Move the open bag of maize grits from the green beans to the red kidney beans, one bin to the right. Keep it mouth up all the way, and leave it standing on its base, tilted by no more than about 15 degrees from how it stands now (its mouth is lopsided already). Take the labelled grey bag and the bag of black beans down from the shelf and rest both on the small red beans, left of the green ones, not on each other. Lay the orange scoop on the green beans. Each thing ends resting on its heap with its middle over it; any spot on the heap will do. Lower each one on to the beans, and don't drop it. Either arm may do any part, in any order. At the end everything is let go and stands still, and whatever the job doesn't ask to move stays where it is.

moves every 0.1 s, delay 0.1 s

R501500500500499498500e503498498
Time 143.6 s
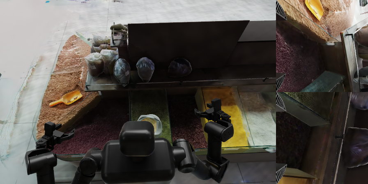C556 R607762400467558574591500541095e609773298 L389762360527557577594500467095e403754244

R502500499499496492500e510490492
R501499498499492484500e519479485
R496498499499487477500e526469480
R485498501500481474500e531458480
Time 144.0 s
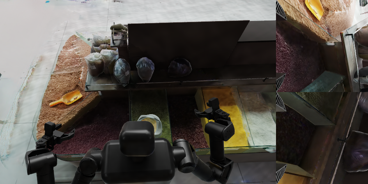C556 R607762400470564571586486549095e614767295 L389762360527557577594500467095e403754244

R469500504500475475500e533449484
R450503503500470477500e532443493
R430508499501466482500e528441503
R413514491500464490500e523442512
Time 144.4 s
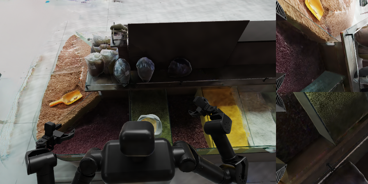C556 R591761402468573561552460575095e626746291 L389762360527557577594500467095e403754244

R404518479498464497500e517448522
R402518469497467503500e511456529
R408514461496471508500e506466531
R422509459495477510500e503476529
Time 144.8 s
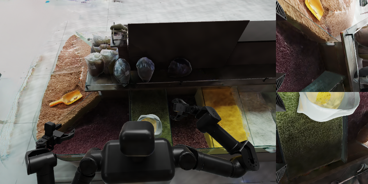C556 R551767394443573538510460591095e633727299 L389762360527557577594500467095e403754244

R443505465495484509500e501484524
R466502477497490506500e500491515
R487501491499496502500e500497506
R497500498
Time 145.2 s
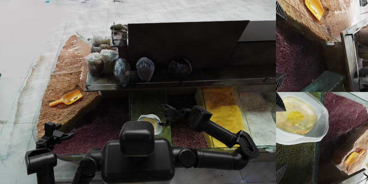C556 R531768382430568522495465594095e634720307 L389762360527557577594500467095e403754244

hold
hold
hold
L497500501e498498501
L490500505500500502500e492494502
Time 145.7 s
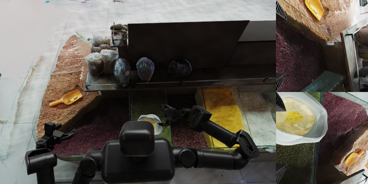C556 R530768382429568521495465594095e634720308 L388762361527557577594501467095e403754244

L481501511499501503500e483487506
L472503517498501504500e474480510
L463506522497501506500e469474514
L458509528496501508500e465470520
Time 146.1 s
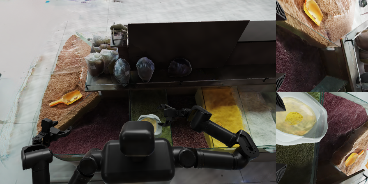C556 R530768382429568521495465594095e634720308 L381762365525559577594504466095e397750246

L455513534495502509500e463467528
L455518539494503510500e463466535
L455524544494503511500e465466543
L458529547493504512500e468467550
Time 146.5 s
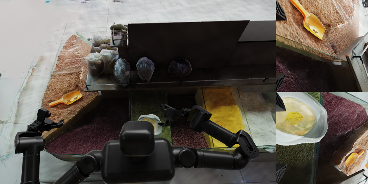C556 R530768382429568521495465594095e634720308 L361767382518567572591517462095e381735260

L462535549492505513500e473470557
L467539551492506514500e478475562
L474543550492507514500e485481565
L481545548493508514500e492487565
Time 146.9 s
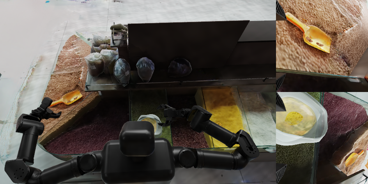C556 R530768382429568521495465594095e634720308 L348777401510574566584529454095e371724280

L488546545493509514500e499494564
L494545541494510514500e504500560
L500541538495511513500e508504555
L504539532495510511500e511506549
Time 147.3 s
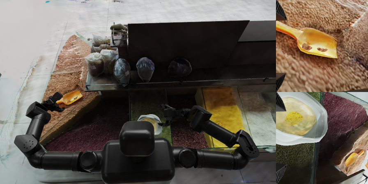C556 R530768382429568521495465594095e634720308 L344796423502581559567542439095e370721309

L507534527496509509500e512508541
L508529520497508508500e512508532
L506521513498505506500e509507522
L504513507499503503500e506505512
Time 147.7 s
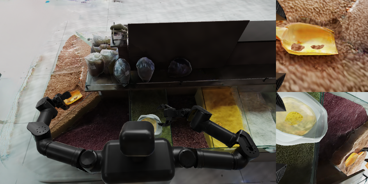C556 R530768382429568521495465594095e634720308 L348808434499583555553547429095e375724325

L501506503e502502505
L499502500
hold
hold
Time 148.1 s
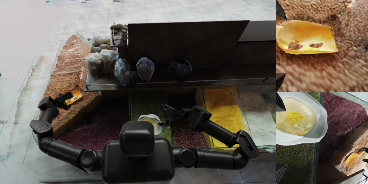C556 R530768382429568521495465594095e634720308 L348810435499584555551547428095e376725327

hold
hold
R495503500 L501504500497500498463
R490505500 L503507501495500495463
R488508499 L502510503496500496468
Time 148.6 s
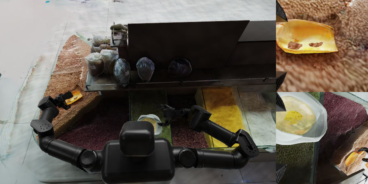C556 R529769382429567522495465593095e634720309 L349811436501585552552544427083e377725329

R489510500499499500500 L499511504498499498484
R490511501 L500512505
R491510503 L500512506
R490510503 L500511506
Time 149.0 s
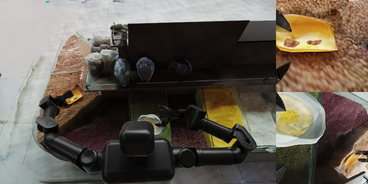C556 R524773383429568521494465594095e633718316 L349815438503586550553541426058e381729335

R490510503 L500511505
R490510502 L500512505
R490510502 L500512505
R490510502 L500512505
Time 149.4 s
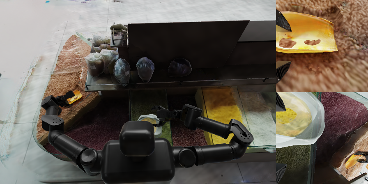C556 R520776384429568521494465594095e631716322 L350820440503586550553541426058e385733340

R490510503 L500512505
R494506502499500501460 L500508502499500500460
R499502500499500501460 L499503499499500500460
R500500501500500500460 L499501499500500500460
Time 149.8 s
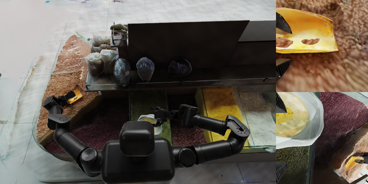C556 R517779385429568520494466594082e630715327 L350823442503587550553541426040e390738344

R500500501500500500460 L500501500500500500469
R500500501500500500460 L500501500500500500481
R501500501500501500460 L501500500500500500492
R501499500500500500466
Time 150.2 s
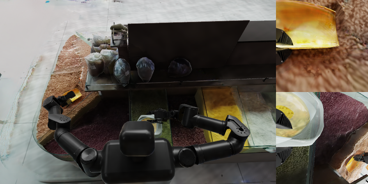C556 R517780385429568520494466594028e630715327 L350823442503587550553540426004e390738344

R500500500500500500480
R500499501501500500493
R500499501501500500493
R500499501500500500493
R500494501 L499494500
R500489500 L499489500
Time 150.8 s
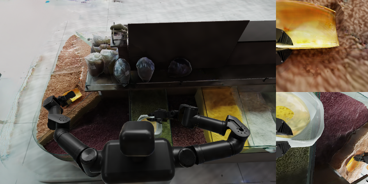C556 R518780385429568520494466594009e630715327 L350823442503587550553540426004e389737344

R499485500 L500485500
R498485500 L502486500
R499485500 L502486500
R500485500 L503486499
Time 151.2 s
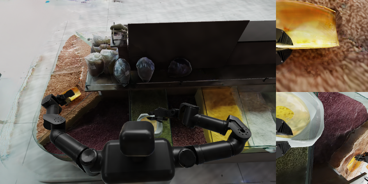C556 R518775385430568520495467594009e630715326 L349818442503587550553541426004e385732341

R499485500 L503486498
R499485501 L503486497
R500485501 L503486496
R500485501 L503487496
